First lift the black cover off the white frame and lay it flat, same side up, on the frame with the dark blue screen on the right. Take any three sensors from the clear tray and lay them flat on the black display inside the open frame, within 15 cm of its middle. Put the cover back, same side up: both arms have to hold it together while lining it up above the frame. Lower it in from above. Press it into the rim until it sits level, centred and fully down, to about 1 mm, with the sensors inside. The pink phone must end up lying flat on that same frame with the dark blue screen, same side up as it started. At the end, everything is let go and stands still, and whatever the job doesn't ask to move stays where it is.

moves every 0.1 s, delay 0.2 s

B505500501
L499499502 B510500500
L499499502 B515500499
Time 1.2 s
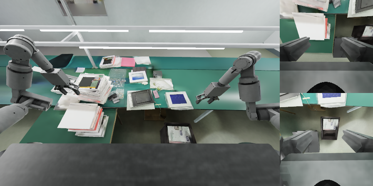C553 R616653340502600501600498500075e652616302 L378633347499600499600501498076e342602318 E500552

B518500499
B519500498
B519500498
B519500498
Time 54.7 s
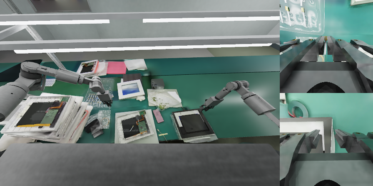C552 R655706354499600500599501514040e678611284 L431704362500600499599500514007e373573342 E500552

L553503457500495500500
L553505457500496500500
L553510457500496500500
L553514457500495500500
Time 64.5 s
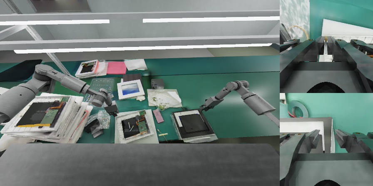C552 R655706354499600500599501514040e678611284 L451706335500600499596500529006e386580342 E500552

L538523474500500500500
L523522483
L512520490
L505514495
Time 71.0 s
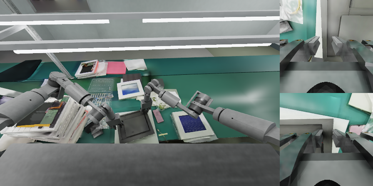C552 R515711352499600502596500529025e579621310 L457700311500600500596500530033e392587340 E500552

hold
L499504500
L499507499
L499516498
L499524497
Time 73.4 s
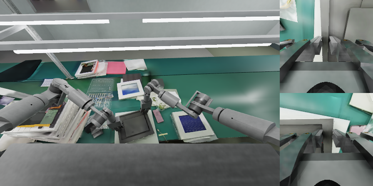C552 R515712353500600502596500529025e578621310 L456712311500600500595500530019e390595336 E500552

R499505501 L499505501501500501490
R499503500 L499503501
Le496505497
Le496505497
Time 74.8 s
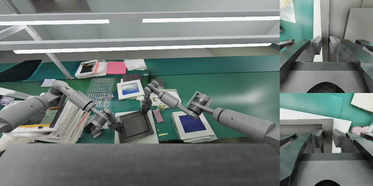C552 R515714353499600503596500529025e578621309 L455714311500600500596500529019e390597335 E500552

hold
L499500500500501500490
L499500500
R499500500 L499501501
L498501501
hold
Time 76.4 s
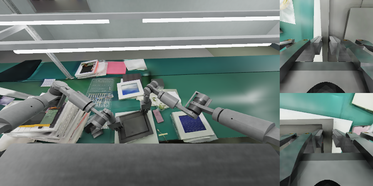C552 R514715353499600503596500528025e577621309 L455715311500600501596500529019e389598334 E500552

R499503500 L500503500e496506496
R500503500 L500503499
R500503500 L500503500
R500503500 L500503500
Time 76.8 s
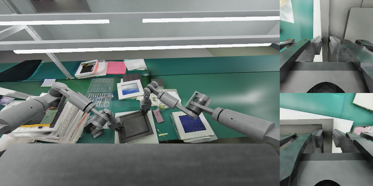C552 R514715353499600503596500529025e577621309 L455716311500600500596500529019e389599333 E500552

R500503500 L500503500
R500500500 L500500500
R500500500 L500500500
L499500500
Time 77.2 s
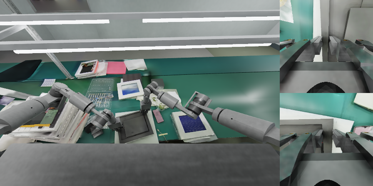C552 R514716353499600503596500529025e577621309 L455717311500600500596500529019e389600333 E500552

L499499500
hold
R500501500500500500514 L500500500500500500514
R500502500500500500508 L500501500500500500509
R500503500500500500507 L500502500500500500507
R500503500 L500502499
R500502500
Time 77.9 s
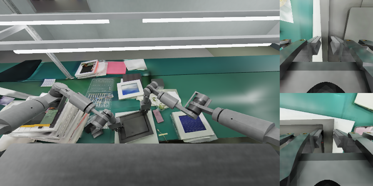C552 R514716353499600503596500529031e577621309 L455717311500600500596500529027e389600333 E500552

R500503500 L501502500
R501504500 L501503500
R501503500 L500503500
R500503500
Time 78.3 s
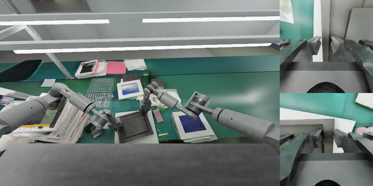C552 R513717353499600503596500528031e576621309 L454718311499600501596500530027e389600333 E500552

R500502501
Le497504497
Le497504497
R500502500
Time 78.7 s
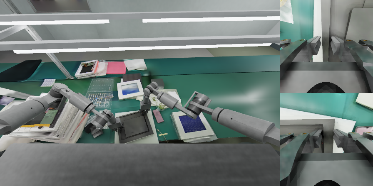C552 R513717353499600502596500529031e576621309 L454718311499600501596500530027e389600333 E500552

hold
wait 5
R500496501 L500498500
R500491501 L500495500
R502480500 L499485503
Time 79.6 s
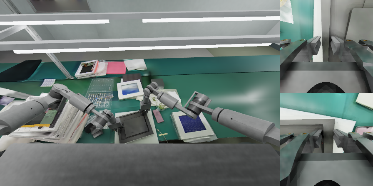C552 R513717353499600503596500529031e577621309 L454718311499600501596500529027e388601332 E500552

R504471500 L498477506
R521478497499500500512 L496472515
R536487496499500499512 L494470522
R553497494499500499525 L494476522
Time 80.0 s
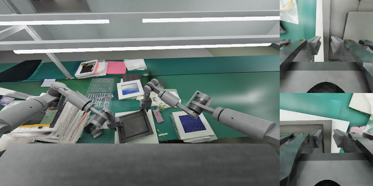C552 R515706353497600503596502529034e583622310 L453710313499600500596501529027e386597334 E500552

R561501493499499499519 L495485519e488492503
R559513492499499499525 L497491513e491499499
R550522493499500499515 L498496507
R534529495499500499513 L499499503
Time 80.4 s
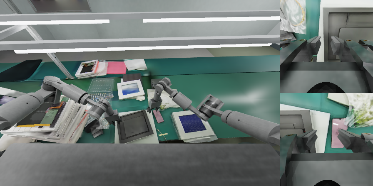C552 R539707350499600501596501530061e599629308 L452701322500600501596500529027e382591337 E500552

R518532498499500500506
R507523499
R503513499
R501506500
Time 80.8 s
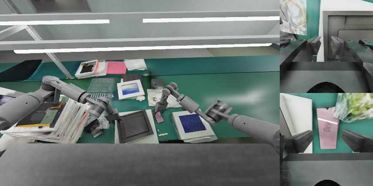C552 R549718349499600500596501529072e608632304 L451701322500600500596500528027e381591337 E500552

R501502501 Le498505497
Le498505497
hold
hold
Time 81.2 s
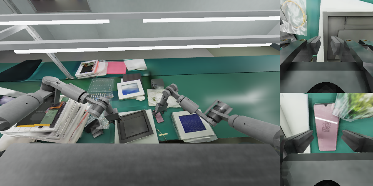C552 R548719349499600500596501529072e608632303 L451701322500600500596500529027e381591337 E500552

hold
R500504498
R500507497
R500507498
R501508498
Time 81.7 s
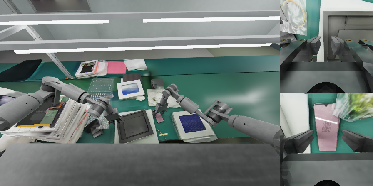C552 R548720349499600500596501529072e608633303 L451701322500600500596500529027e381592337 E500552

R501508499
R500508499
R500507499
R500506500
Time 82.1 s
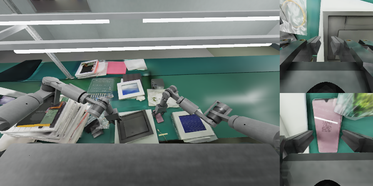C552 R548723348499600500596501529072e608633302 L451701322500600500596500529027e381592337 E500552

R500505500
R500504500
R500504500
R500504500
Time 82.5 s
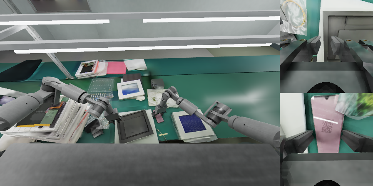C552 R548725348499600500596501529072e608633302 L451701322500600500596500529027e381592337 E500552

R501503500500500500487
R501501500500500500487
R500500500500500500490
R500501500500500499493
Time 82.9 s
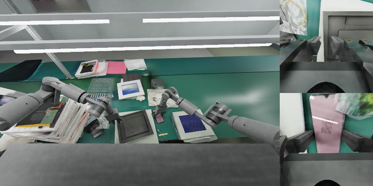C552 R548726348499600500596501529067e607633301 L451701322500600500596500529027e381592337 E500552

R500501500500500500493
R500500499500500500493
hold
hold
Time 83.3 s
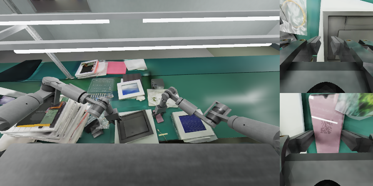C552 R548726348499600500596500530067e608634300 L451701322500600500596500529027e381592337 E500552

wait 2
R501499495
R503498490
R507496477
R510494468
R509482473
R506469483
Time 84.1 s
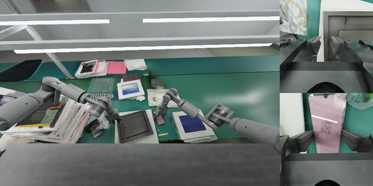C552 R551723338500600500595500530067e613636297 L451701322500600500596500529027e381592337 E500552

R513468491
R520471497
R539478497
R556486496
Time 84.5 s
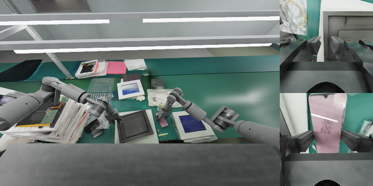C552 R558710334499600500595500530067e623636294 L451701322500600500596500529027e381592336 E500552

R566492494
R571496494
R572500494
R572501494
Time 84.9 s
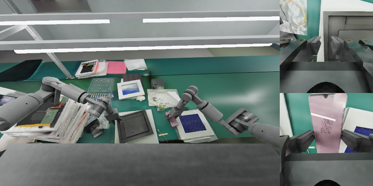C552 R583707332500600500595500530067e641633289 L451701322500600500596500529027e381592337 E500552

R571506493
R569509493
R556514494
R543519495
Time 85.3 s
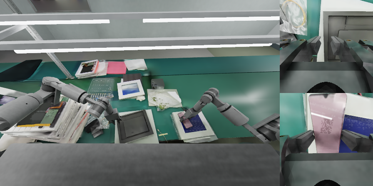C552 R612709330500600500595500530067e663626278 L451701322500600500596500529027e381592337 E500552

R526519497
R514517499
R506512499
R502507499
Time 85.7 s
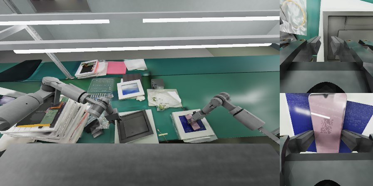C552 R625716329500600500596500530067e672621272 L451701322500600500596500529027e381592337 E500552

R500503500500499500514
R500501500500500500508
R500500500500500500507
hold
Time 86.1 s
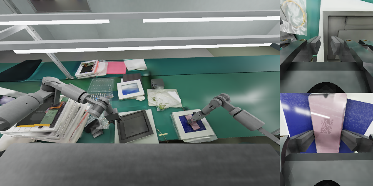C552 R625718330500600500595500530071e672621271 L451701322500600500596500529027e381592337 E500552

hold
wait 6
R499496500
R500491500
R500477500
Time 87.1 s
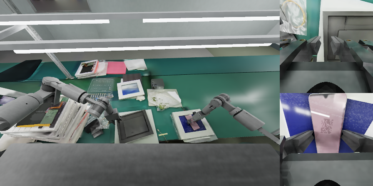C552 R625717329500600500595500531072e673620272 L451701322500600500596500529027e381592337 E500552

R500464500
R501462501
R501466501
R500477501
